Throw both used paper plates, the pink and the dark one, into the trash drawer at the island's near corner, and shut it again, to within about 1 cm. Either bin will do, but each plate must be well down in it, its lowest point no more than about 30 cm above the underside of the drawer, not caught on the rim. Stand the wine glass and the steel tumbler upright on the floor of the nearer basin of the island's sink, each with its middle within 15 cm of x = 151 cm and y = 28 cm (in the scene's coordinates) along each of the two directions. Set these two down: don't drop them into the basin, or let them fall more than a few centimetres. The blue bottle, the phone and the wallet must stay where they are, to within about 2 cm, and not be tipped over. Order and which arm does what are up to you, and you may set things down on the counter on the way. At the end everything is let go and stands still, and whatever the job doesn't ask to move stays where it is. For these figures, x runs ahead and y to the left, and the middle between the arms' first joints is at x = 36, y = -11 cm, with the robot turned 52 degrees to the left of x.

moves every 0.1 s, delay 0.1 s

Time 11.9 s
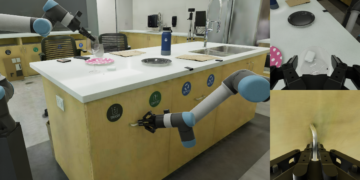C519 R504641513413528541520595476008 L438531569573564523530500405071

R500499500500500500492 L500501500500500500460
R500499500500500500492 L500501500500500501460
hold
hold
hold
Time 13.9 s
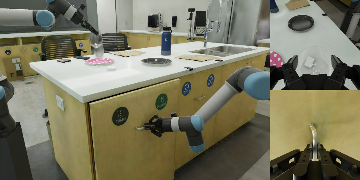C519 R514641501413528541519595476008 L445521569573565523529500404071

R558499428 L598493503500504499490
R558499427 L602496503500504499490
R559499427 L604497503500504499490
R559499426 L605497502500504499490
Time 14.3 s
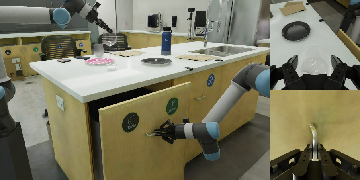C519 R527641484413528541519595476008 L467520570573565520527500404071

R559499426 L606497502500503500490
R559499426 L606498502500503500490
R558499426 L606498502500503500490
R558499427 L605498502500504500490
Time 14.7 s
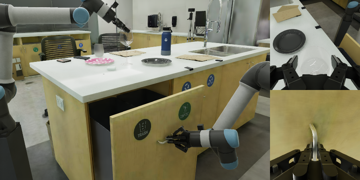C519 R540641468413528542519595476008 L492519571574565518524500403071

R554499432 L598500502500504499490
R549499437 L592501502500503499490
R541499448 L575508501
R533499457 L560514500500502499490
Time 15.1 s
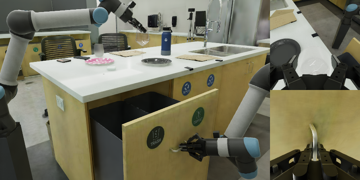C519 R553641452414528542519595476008 L516520572575565516521500402071

R522499470 L541522499
R514499480 L528527499
R508499488 L517528499
R504499492 L510527499
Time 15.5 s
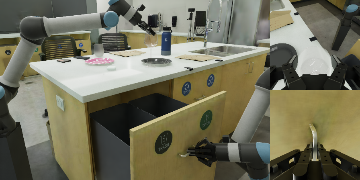C519 R559641444413528542519595476008 L527524572575564515520500402071

R502499495 L506520499
R502499496 L503513499
R501499496 L502508499
R501499496 L502504499
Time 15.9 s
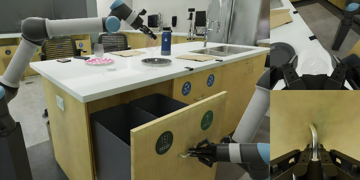C519 R560641444413528542519595476008 L529530572575564515520500402071

R501499496 L501502499
R501499496 L501501499
R501499496
R501499496
R501499496
R501499496
R501499496
R501499496
R501499496500499500534 L500499500500500500514
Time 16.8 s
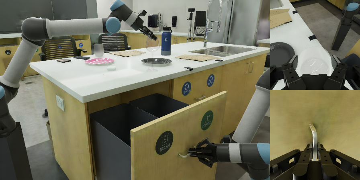C519 R560641444413528542519595476008 L529530572575564515520500402071

R501499496500499500534 L500499500500500500514
R501498496500499500534 L500499500500500500514
R501498496500499500534 L500499500500500500514
R501498496500499500527 L500499500500500500513
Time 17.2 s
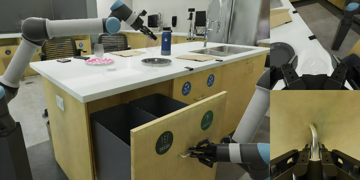C519 R560641444413528542519595476022 L529530572575564515520500402079

R501498497500500500512
R511495494 L492492498
R521492490 L483485497
R536484486 L470475495
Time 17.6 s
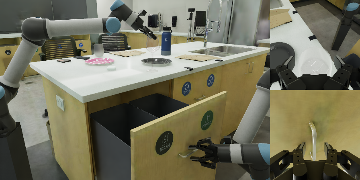C519 R561641442413528541520595477042 L529530572575564515520500402085

R547478484 L459468493500500501500
R550460493499501499500 L446472496503500504500
R549444503498501497500 L436479501506500507500
R545426517498502495500 L424498510511499513489
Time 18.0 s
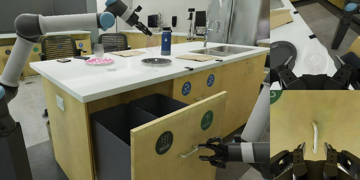C519 R570636439413529541520595477042 L521524571575565515520501402085

R541413528497502494500 L415514518515498518489
R538406536497502493500 L408528525518498522482
R536402542497502492500 L403537530520498525482
R533402550497503492500 L400542532521498526484
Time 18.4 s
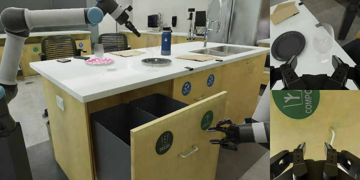C519 R580617443415533541525594475042 L502526573565572523519514403075

R531404556497503492500 L399544534522498526486
R526410567497503491500 L398545534522498527484
R522416576497503491500 L398545534522497527485
R515427587497503491500 L398545534522497527484
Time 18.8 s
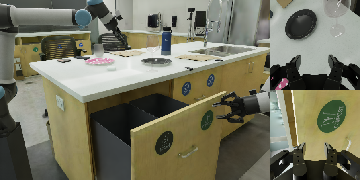C519 R587593455418540542531591472042 L479536581548579538515535408060

R510436596497503491500 L398545534522497527485
R502450603497503492500 L399544534522498527485
R497461609497503492500 L399544533522498527486
R491472613497503492500 L406541531521498525487
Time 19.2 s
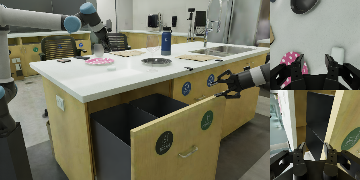C519 R589577477423547542537588469042 L455547589529579553507554416046

R488479615498503493500 L412538529519498523488
R486483617498503493495 L428531524516498519491
R484485617498503493495 L441524519513498515492
R483485618498502493494 L460516513508499510500
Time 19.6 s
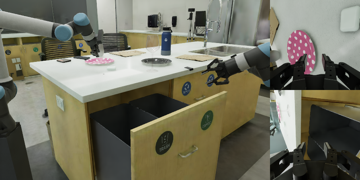C519 R587572503427553542542584467042 L435557595513574566496567426033

R483485618498502493490 L474509509505499506500
R483485618498502493500 L485505505503499503500
R483485619498502493500 L491502504
R483486619498503493500 L494501502
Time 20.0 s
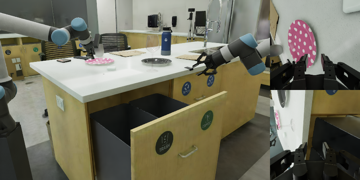C519 R582568530431558542547581465035 L428560597508571570492570429030

R483487619497503493500 L496500502
R483487619497503493500 L497500501
R483487619497503493500 L498499501
R483488619498502493500
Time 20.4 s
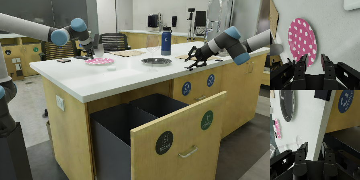C519 R578565557435563542551578462032 L427560598508571570492571430030

R483488619498502493500
R484489613498502493500
R486490606498502494500
R489493588498502495500
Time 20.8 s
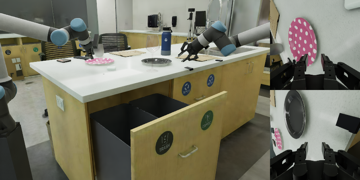C519 R573561584439567542555574460032 L427560598508570571493571430030

R492495572499502496500
R495498549499502497500
R498499532
R499501520
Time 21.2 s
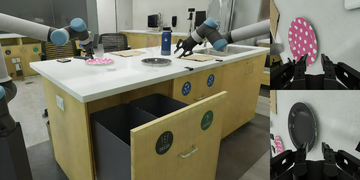C519 R570559601442570542557571459032 L427560598508570571493571430030

R500502512
R501502509
R501502507
R501502506
